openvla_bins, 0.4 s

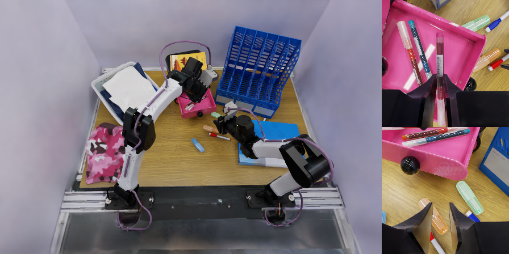R 126 -34 998, -55 -57 62, 82 -50 27, 23. L 40 -133 1001, 48 10 87, 59 70 -40, 9. Camera 953, 0 -48 -87

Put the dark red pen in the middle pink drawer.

128 128 128 128 128 128 68 130 135 142 128 128 128 0
